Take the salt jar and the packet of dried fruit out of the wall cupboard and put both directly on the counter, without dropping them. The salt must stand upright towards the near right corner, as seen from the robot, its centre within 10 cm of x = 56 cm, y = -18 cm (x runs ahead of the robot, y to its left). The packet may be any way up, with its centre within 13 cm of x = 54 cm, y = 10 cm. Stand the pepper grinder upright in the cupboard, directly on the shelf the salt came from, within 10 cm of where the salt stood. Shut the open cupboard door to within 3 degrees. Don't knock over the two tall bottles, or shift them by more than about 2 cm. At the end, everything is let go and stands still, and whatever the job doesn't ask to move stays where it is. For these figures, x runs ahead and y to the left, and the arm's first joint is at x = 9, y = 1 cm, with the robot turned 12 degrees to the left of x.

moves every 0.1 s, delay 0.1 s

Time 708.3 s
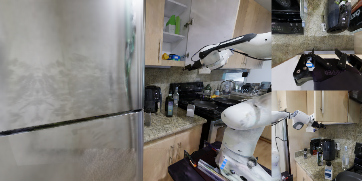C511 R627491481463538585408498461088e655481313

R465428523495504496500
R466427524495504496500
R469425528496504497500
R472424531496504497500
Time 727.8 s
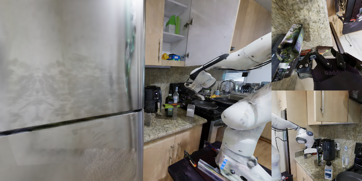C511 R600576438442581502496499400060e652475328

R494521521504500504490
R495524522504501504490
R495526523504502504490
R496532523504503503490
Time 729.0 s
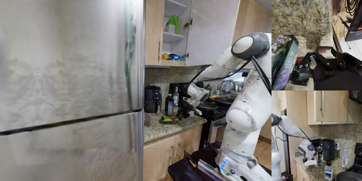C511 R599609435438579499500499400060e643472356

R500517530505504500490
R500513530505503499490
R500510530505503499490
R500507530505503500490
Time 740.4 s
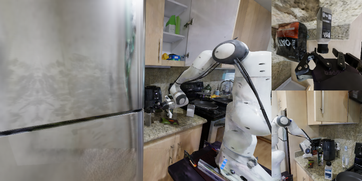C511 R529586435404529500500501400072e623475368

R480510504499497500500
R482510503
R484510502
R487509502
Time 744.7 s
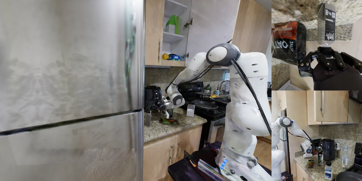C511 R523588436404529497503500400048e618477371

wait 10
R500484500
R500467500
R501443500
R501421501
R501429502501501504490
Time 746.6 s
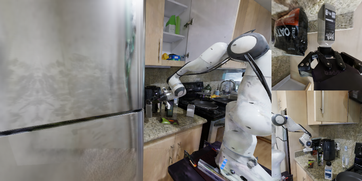C511 R525566439405533500500500400048e634472359

R543444497500509504490
R548446495500510505490
R551448495500511504490
R557445498500513503490
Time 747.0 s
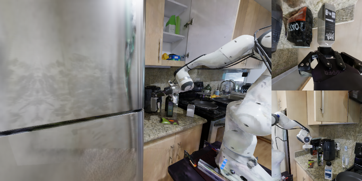C511 R538550441406532511489500401048e651473346

R562439498500514504490
R563435497500515504490
R563435496501515504490
R560436497501514504490
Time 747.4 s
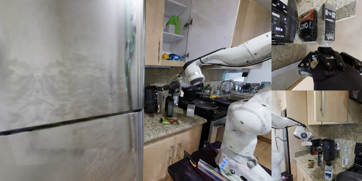C511 R555535445409532526473500404048e663478330

R557437499501514503490
R553437502500514503490
R549437505500514502490
R544435508499513502490
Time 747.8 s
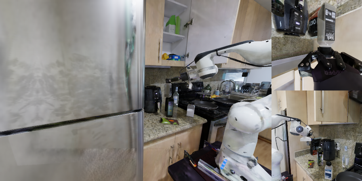C511 R572517447414530540458501409048e669486314

R540433513499513502490
R534430517499512501490
R530430520499511501490
R524430523498510500490
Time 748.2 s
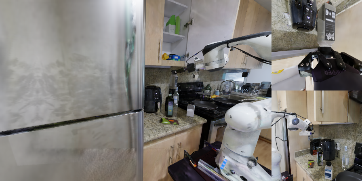C511 R585497451421528554444502417048e665490304

R520430526497510500490
R515431531497509500490
R512432535496508499490
R509432538496508499490
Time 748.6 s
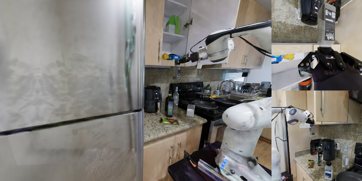C511 R593475457428526564434502425048e659487304

R507432540495508499490
R506431541495508499490
R507431541495508498490
R508431542496508498490
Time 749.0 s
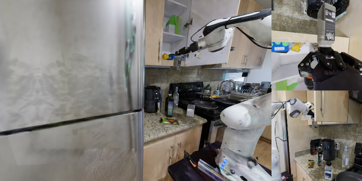C511 R596453466435526572426501433048e651481311

R508431543496508499490
R508431544496508499490
R508432545495508499490
R502437553495508499490
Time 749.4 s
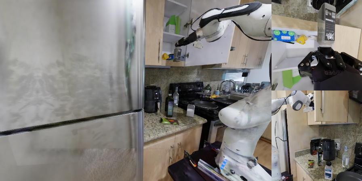C511 R599432475443525578419501441048e644476322

R497443561495507499490
R489462565495505499490
R484479566495503498490
R481491564495501498490
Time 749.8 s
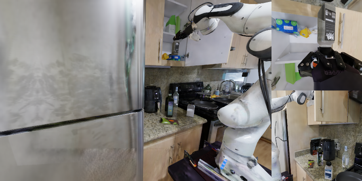C511 R597416488449525582415501447048e638472339

R486497548496500499490
R486501544496500499490
R485504542496500499490
R482506544497500499490
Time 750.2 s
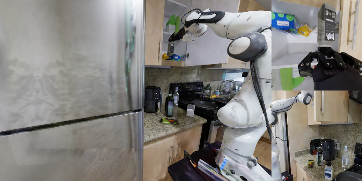C511 R591415501450527583414500449048e635471355

R485506538497499499490
R484507540
R485506540
R484506539
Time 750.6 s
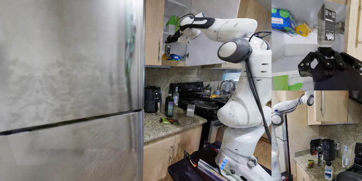C511 R586416511451528582414500449048e633473365

R485505535
R491510526
R496514517
R500516510
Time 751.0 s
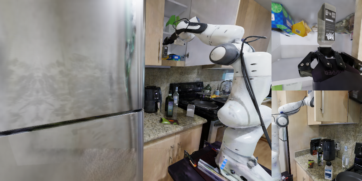C511 R581418519450528582414500448048e631475374

R501515506
R501517504
R501518503
R502519501
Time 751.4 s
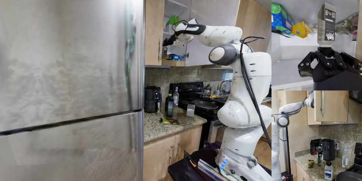C511 R581420521451527583414500449048e630476374

R502519499
R502517497498498498490
R502514496498498499490
R502512496498498499490
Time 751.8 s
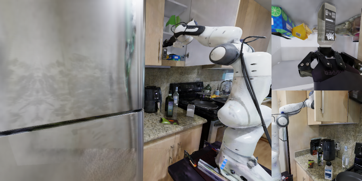C511 R581423522452527583414500450048e630475373

R502510496498498499490
R501510497498498499490
R501510498498498499490
R501508498498498499490
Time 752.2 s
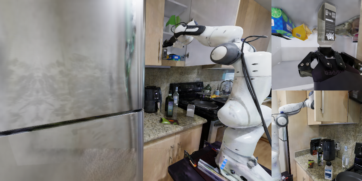C511 R581423521452528583414500450048e631475372

R502506498
R503503499
R503502499
R502501499
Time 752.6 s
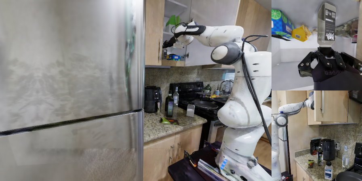C511 R581425521451528582414500449048e631475372

hold
hold
hold
hold
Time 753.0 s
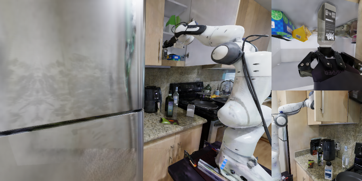C511 R582425520451529582414500448048e631475371

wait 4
R500501502
R500501502500500500528
R500501502500500500528
R500501502500500500528
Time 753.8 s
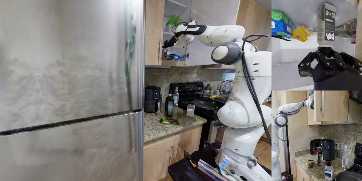C511 R582425520450530582414500448051e631475371

R500499502501500500522
R500498502501500500513
R500497502501500500505
R500497501
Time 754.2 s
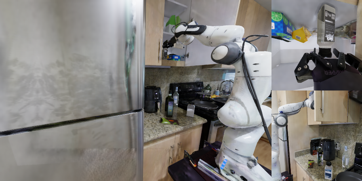C511 R581426520450531581415500448076e631475371

R500497501
R500497501
R500497501
R500498501
hold
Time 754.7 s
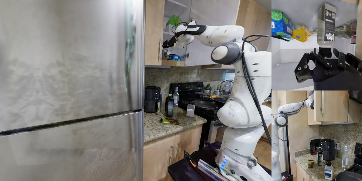C511 R582425520450530581415500448076e631475372

hold
R508499488
R516498475
R518499470
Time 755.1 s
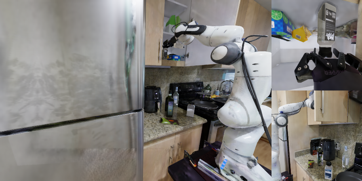C511 R582425520450530581415500448076e631475371

R524501459
R526505453
R529508448
R525511454
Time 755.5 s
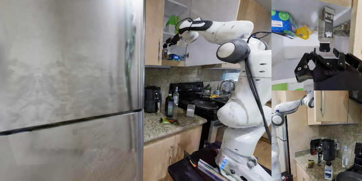C511 R588421513450528582415501448076e633473364

R527514454496501499500
R530516454496501499500
R533517452495502499500
R528516458496501499500
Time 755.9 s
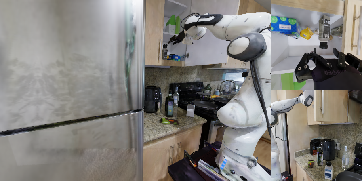C511 R595420503451528583414501449076e636471352

R530517458495501499500
R532518458495501499500
R536518457495502499500
R531517463495502499500
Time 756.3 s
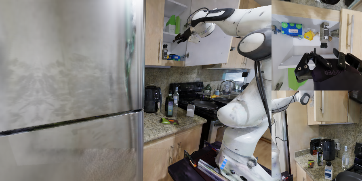C511 R604421494453530583413501451076e638471343

R531517462495502499500
R532517461495502499500
R536517460495502498500
R531517465495502498500
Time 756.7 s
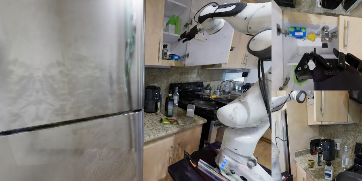C511 R613421485455532583412500452076e640472335

R533517464495503498500
R534518463495503498500
R538519461494503498500
R533519466495503498500
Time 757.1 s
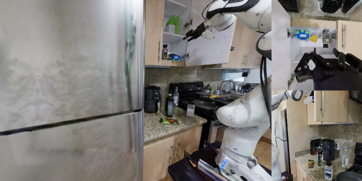C511 R622421477456534583411499454076e641474328

R534518465495503497500
R535519465495504497500
R538519462494504497500
R533518468495504498500
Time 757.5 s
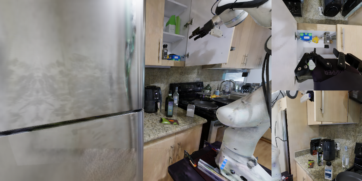C511 R631422468458536583410499456076e642475322

R533518466495503498500
R535519466494503498500
R539520464494504497500
R533518469495504498500
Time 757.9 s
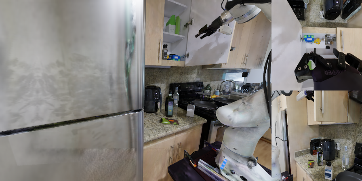C511 R640422460461539583409499458076e643477317

R533517468495504498500
R534518467494503498500
R538518464494504498500
R533516470495503498500
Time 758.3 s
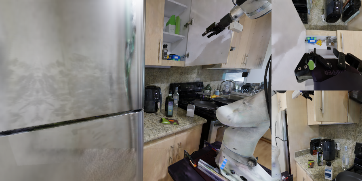C511 R649424451463541583408499460076e644479313

R534514469495504498500
R535514468494504498500
R539514466494504498500
R534513471495503498500
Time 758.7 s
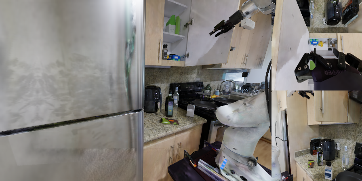C511 R658425443466544583407499462076e644481310

R535514471495503498500
R537515471495503499500
R541516469495503499500
R536515474495502499500
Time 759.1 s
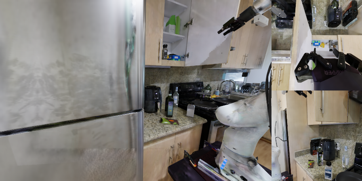C511 R668425435468546583407500464076e646482308

R538518477496501500500
R540521481497499500500
R544525482498498501500
R536522486498498501500
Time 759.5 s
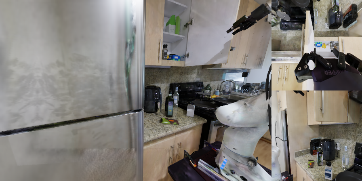C511 R679428429469546583406500465076e647483307

R534525493500495503500
R534527499502493504500
R537532503503490505500
R529528504503491505500
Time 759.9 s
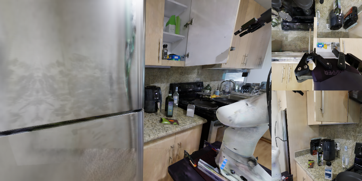C511 R691432427467544583407500463076e652484307

R525530510504489506500
R521532516505487507500
R523535520507486508500
R519531518506488508500
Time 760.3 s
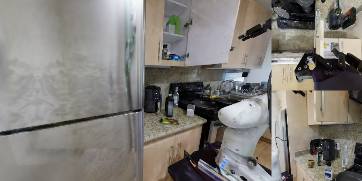C511 R700439430458539582411500455076e660485308

R518531522507487508500
R518531525508487508500
R520533529509486509500
R516528525507488509500
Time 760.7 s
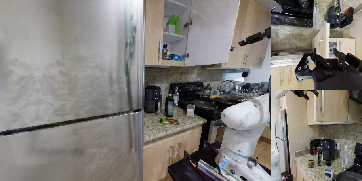C511 R707446436447532579417499445076e669487311

R516528528508487509500
R516526530508487509500
R513522525507489508500
R510523530507487508500
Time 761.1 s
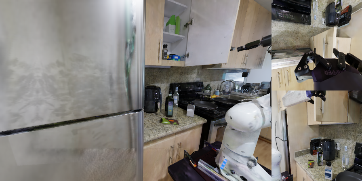C511 R713453443438523575423500436076e679491316

R508524534507486509500
R505520528505488508500
R501522532504486508500
R497522536505484508500
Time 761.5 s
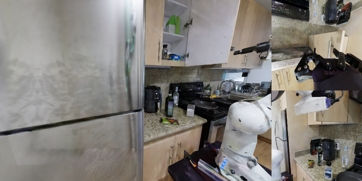C511 R716458452430515570429501429076e689495323

R496519528503487507500
R489517532502486506500
R482515534501486506500
R477515539501485505500
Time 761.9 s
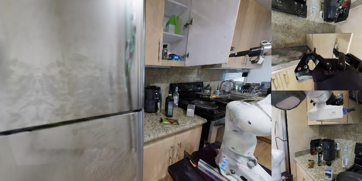C511 R715461461423508563437502423076e696499332

R480515535500487504500
R477516537499488504500
R476516537498488504500
R473517539498487503500
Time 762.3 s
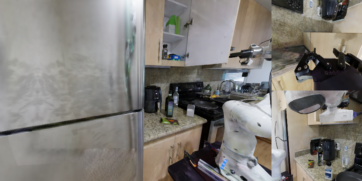C511 R709460471417505556444503417076e700501342

R477518533498489503500
R471519530497490502500
R466520526497492502500
R466520522496493501500
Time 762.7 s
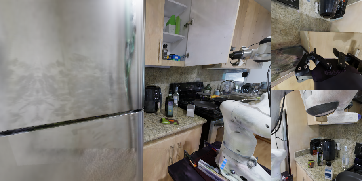C511 R702460479413502549451503413076e702503351

R459518516496495500500
R453515511495496498500
R452514507495497498500
R451512499493497495500
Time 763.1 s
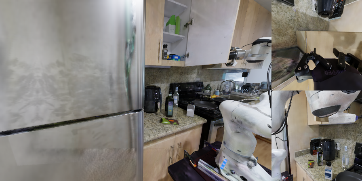C511 R692459482410502544456504410076e701502353

R451512493491497492500
R447510487490496490500
R454511490490496491500
R452512491489496491500
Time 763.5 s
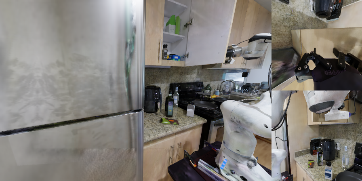C511 R681456479410508542458505409076e698498349

R452514492489496490500
R449513490488495490500
R457515492489496491500
R456513494489496490500
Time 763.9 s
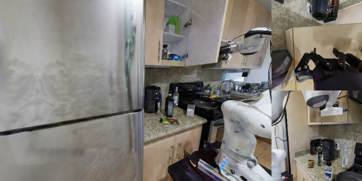C511 R669453475409517539462506408076e693493348

R455513496489496489500
R452511496489496488500
R460511497490497490500
R459508501490498490500
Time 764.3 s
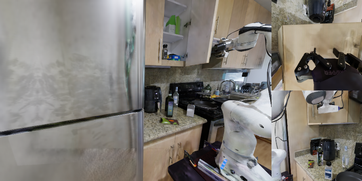C511 R656451473410526534466505406076e689489348

R459506505490498490500
R456504507490499489500
R463505507491499491500
R462503513492503493500
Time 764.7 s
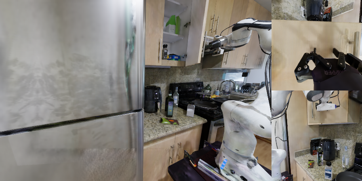C511 R644448474411534531469504405076e683485351

R462501517493506495500
R460498522494509497500
R467500522494509498500
R467500527495512499500
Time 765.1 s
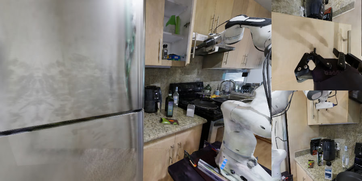C511 R634445477414539533466504406076e677482353

R467500531495513500500
R466499535495515501500
R472503530495513501500
R473502534496514501500
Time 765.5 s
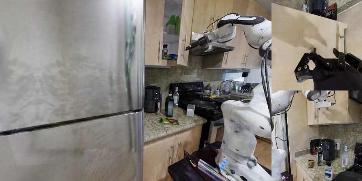C511 R624440483418540541456504410076e671479354

R473501537496514502500
R473498541496515503500
R479500535496513502500
R480496535496514502500
